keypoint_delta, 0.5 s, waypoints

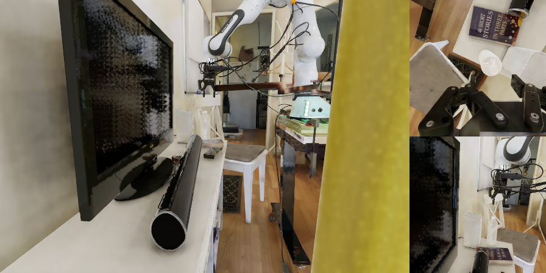R 26 32 1367, -1 100 -4, -95 -2 -30, 64. Camera 319, 0 21 98, 100 0 0

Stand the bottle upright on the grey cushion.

R477545500509499500494503522
